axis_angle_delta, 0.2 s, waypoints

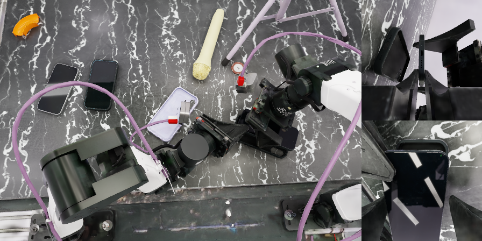R 212 -179 49, -5 46 -89, 85 -45 -28, 87. L 211 -117 64, 64 -72 -28, 29 -12 95, 8. Camera -5 35 798, 32 -1 -95, -5 -100 -1

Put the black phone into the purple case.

right position: 0.9 0.5 1.4; rotation: -0.69 0.70 0.19 2.8; gripper: 8.8
left position: 0.0 0.0 0.0; rotation: -0.43 0.89 0.12 0.4; gripper: 0.0
